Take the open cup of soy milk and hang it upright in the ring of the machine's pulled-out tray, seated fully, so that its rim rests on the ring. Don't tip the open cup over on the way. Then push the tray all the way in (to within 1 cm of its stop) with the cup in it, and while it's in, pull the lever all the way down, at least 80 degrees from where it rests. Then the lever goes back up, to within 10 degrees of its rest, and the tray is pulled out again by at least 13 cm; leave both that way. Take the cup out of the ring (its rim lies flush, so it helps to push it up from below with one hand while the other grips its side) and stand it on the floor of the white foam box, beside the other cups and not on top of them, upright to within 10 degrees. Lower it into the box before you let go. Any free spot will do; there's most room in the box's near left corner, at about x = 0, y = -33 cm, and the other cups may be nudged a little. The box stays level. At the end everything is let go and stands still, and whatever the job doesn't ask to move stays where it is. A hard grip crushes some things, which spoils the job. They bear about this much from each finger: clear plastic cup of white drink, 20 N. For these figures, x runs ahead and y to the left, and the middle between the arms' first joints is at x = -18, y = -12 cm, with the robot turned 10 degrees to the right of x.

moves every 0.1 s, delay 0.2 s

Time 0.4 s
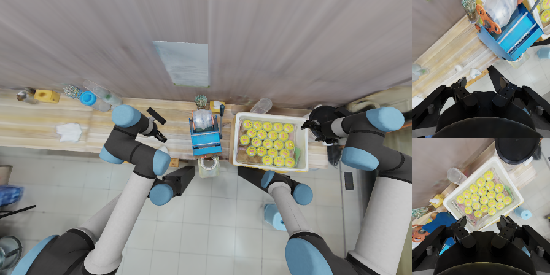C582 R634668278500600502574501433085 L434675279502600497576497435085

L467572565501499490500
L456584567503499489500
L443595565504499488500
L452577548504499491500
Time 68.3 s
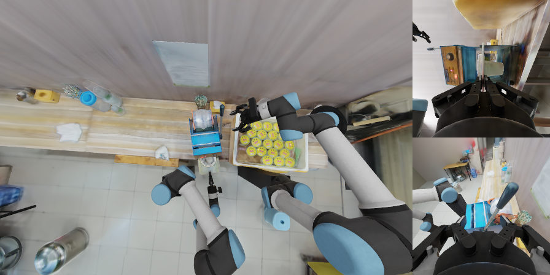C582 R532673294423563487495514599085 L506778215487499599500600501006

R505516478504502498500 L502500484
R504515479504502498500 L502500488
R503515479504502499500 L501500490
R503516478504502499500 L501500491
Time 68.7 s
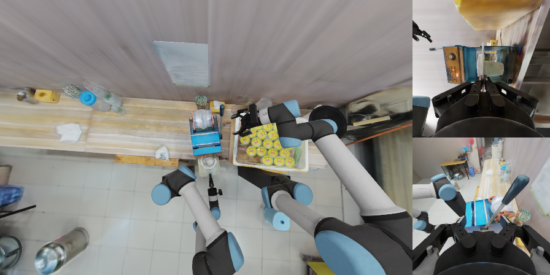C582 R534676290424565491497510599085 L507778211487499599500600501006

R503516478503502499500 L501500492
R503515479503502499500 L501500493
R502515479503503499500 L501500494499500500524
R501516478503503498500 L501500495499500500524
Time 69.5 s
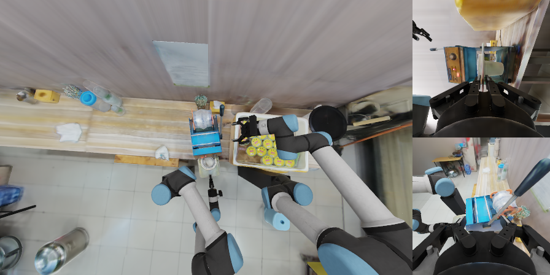C582 R535683281425566499502505600085 L507778209487499599499600501020

R499517477502504499500 L502502481499500503500
R499517477501505499500 L502503478500501504500
R499517477501505498500 L502503477500501504500
R499516479501504499500 L502503480500501504500
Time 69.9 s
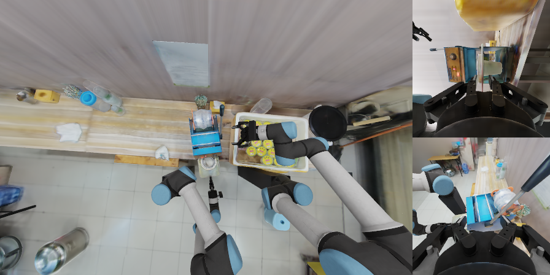C582 R535685278425567502505503600085 L507778206487500599499600500030

R499516479501505499500 L500506487500502507500
R499516478501505499500 L498509494500503511500
R498516477501505499500 L497512499501503514500
R498515479501505499500 L496513502501504515500
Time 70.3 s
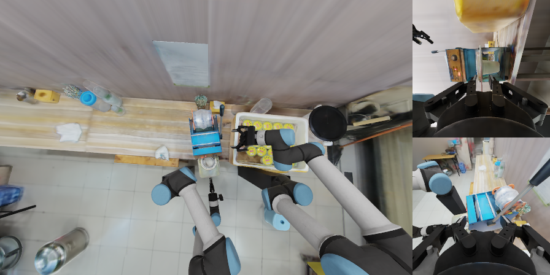C582 R535689273426567506510502599085 L508779200488500599495600499030

R497515478500505499500 L496514504501504516500
R497516478500506498500 L496514505501504517500
R497516478500506498500 L496515506501504517500
R497515479500506499500 L496514506501504516500
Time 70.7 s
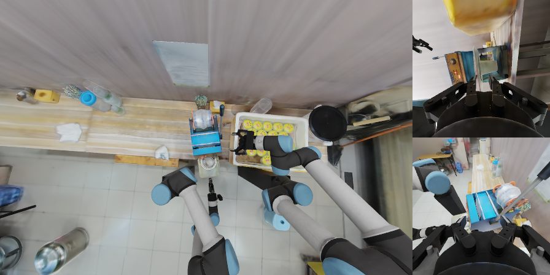C582 R535693269427568510515501599085 L507782200491499600484599499030

R497516479500506499500 L496514507501504516500
R497516479500506499500 L496514508501504517500
R496517478499506499500 L495514509501504517500
R497516479499506499500 L495513510501504516500
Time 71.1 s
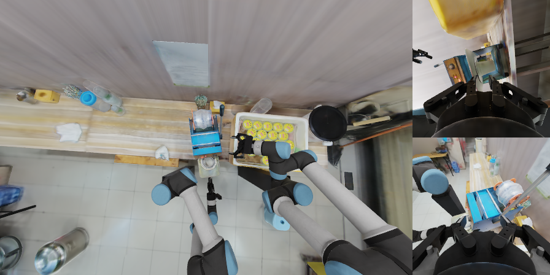C582 R534696265428568514520500598085 L507785200495499600471596500030

R496516479499506499500 L495512512502504516500
R497517479499506499500 L495512513502504517500
R496517478499507499500 L495512514502504518500
R497517479499506499500 L495511514502503516500
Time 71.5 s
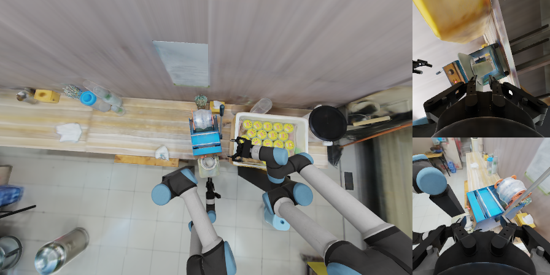C582 R533699261430569518525500597085 L506789202498498600458591501030

R497517479499506499500 L495510515503503517500
R497517479499506499500 L495510517503503517500
R497518478499507498500 L495510518503504518500
R497516479499506498500 L496509517503504516500
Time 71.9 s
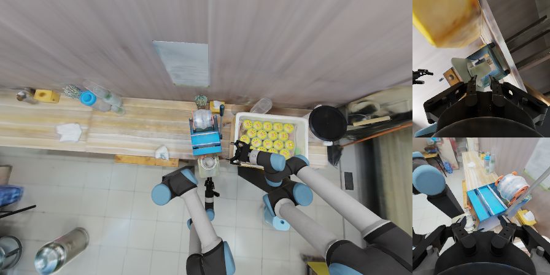C582 R532702257431569522530501595085 L505792204501497600446584503030

R497517479500507498500 L496509518503504516500
R497517479500507499500 L496509518504504517500
R497518478500507499500 L495509519504503517500
R497516480499506499500 L495509518504503516500
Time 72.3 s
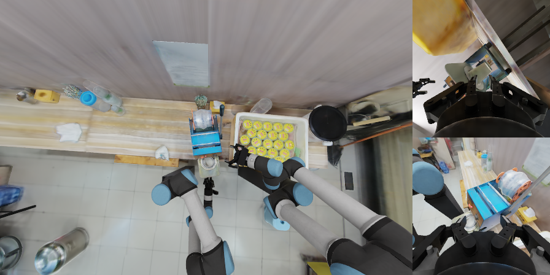C582 R531705252433570525536501593085 L504794207505496600436576506030

R497517479499506499500 L495509518504503517500
R497517480499506499500 L495509518503503517500
R497518479499506499500 L495509519503503518500
R497517481499506499500 L496508518503503516500
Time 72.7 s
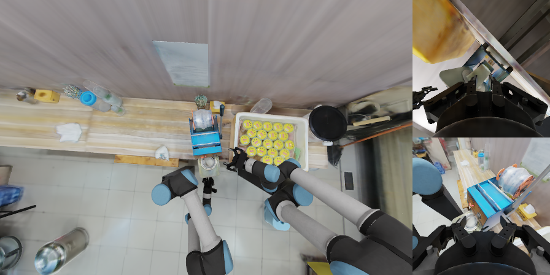C582 R530709248435570529541500591085 L504797210508495600426567509030

R497518481499506499500 L496508518503503516500
R497519481499507498500 L496509518504504517500
R496520480499507498500 L495509519504504517500
R497518482500506498500 L495508518504504516500
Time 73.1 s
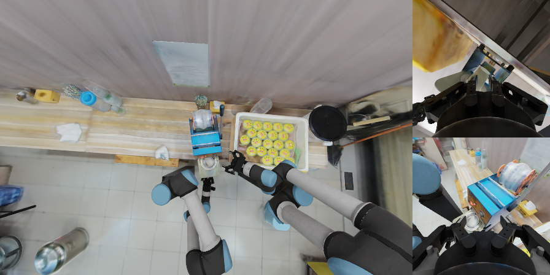C582 R529712245437570532546501589085 L503799214511495599418556512030

R496519482500506499500 L496508519503503517500
R496519482500506499500 L496508520503503517500
R496520482499507499500 L496508521504503518500
R496519484499506499500 L497507520504503516500
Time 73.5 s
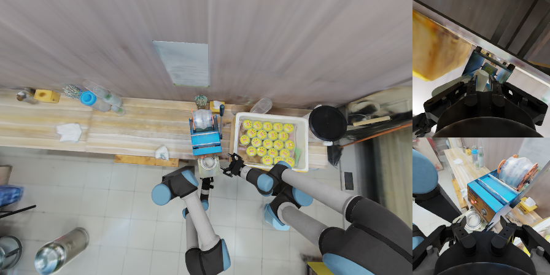C582 R527716241439571536551500586085 L502801217515495599412544515030

R496519484499506499500 L498506522504503516500
R495519485499506499500 L499504524504503516500
R494520485500506499500 L500503526504503516500
R493520486500507499500 L500502528504503516500
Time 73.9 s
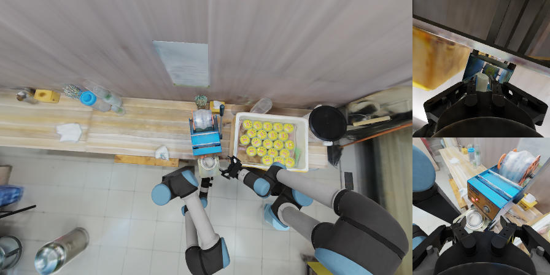C582 R526720238442571539556501583085 L502804221518495598407532518030

R495516489500505499500 L500501523503502513500
R495517489500505499500 L500500524503502512500
R494517489500505499500 L501499524504502511500
R493519489500506499500 L502498526504502512500
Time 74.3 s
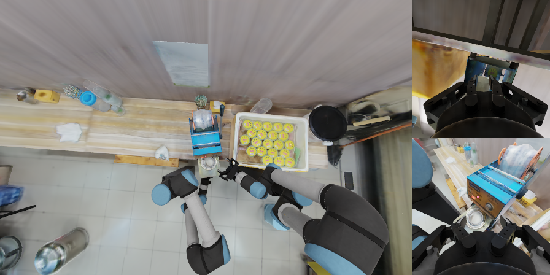C582 R524725235444572541560501580085 L503805226521495598404520521030

R493520489500506499500 L502498528504502512500
R492521488500506499500 L503497529504502513500
R494517490500505499500 L502498525504501510500
R494518490499505499500 L501498520503501508500
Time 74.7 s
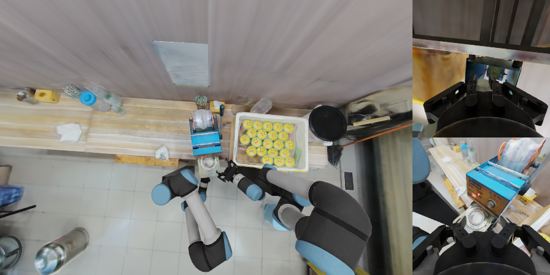C582 R523729233447572544564500577085 L503805230523495597403511523030

R494518491499505499500 L499498516503500506500
R493520491499506499500 L499498513502500504500
R493519492500505499500 L498498511502500503500
R493520492500505499500 L498498509501500503500
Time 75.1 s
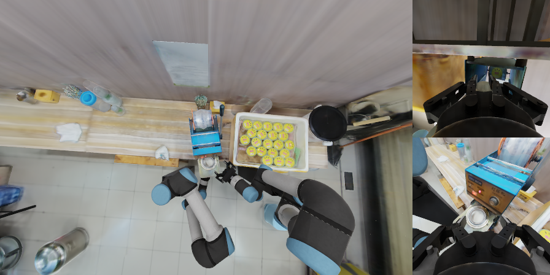C582 R521733231449573546568501574085 L504805234524495597403503524030

R492520492500505499500 L498498508
R492521491500506499500 L497498507
R493519492500505500500 L497498507
R493520492500506500500 L497494506
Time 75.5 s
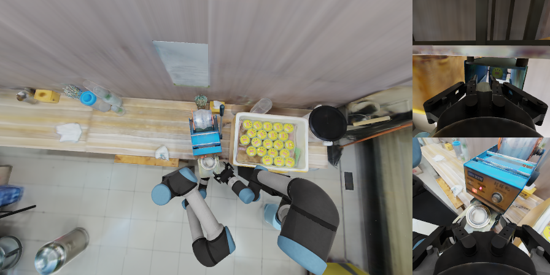C582 R519738229452573548571500571085 L505805236524496597403502525030

R492520492500506500500 L498491505
R492521492500506499500 L498488504
R493520492500505499500 L499488502
R493520492500505499500 L500486500
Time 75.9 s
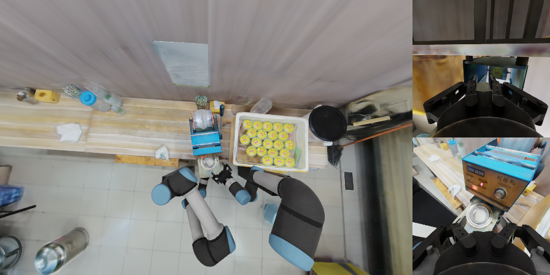C582 R517742228454573551574501567085 L504804237524495597403500524030

R493519492499505499500 L501484498
R494519492499505499500 L501482497
R494518493499504499500 L501482497
R495517493500504499500 L501482497
